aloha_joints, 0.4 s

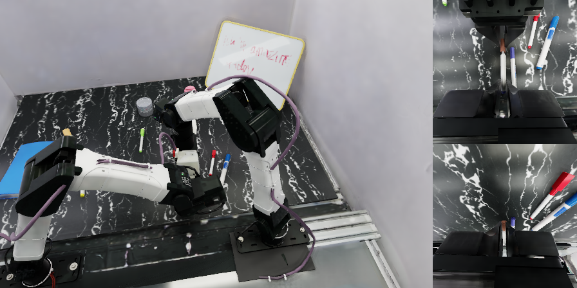R joints 38 106 72 -53 3 42, 247 -94 36, 8 -1 -100, -5 -100 1, 11. L joints -84 119 83 -44 -49 -74, 146 -90 41, 76 -3 -65, -6 -100 -1, 11. Camera -304 -102 765, 66 -10 -75, -15 -99 0
[-1.457, 2.081, 1.450, -0.775, -0.851, -1.296, 0.13, 0.666, 1.855, 1.262, -0.923, 0.049, 0.731, 0.12]

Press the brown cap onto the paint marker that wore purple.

[-1.446, 2.084, 1.445, -0.749, -0.867, -1.272, 0.00, 0.690, 1.830, 1.228, -0.939, 0.033, 0.751, 0.00]
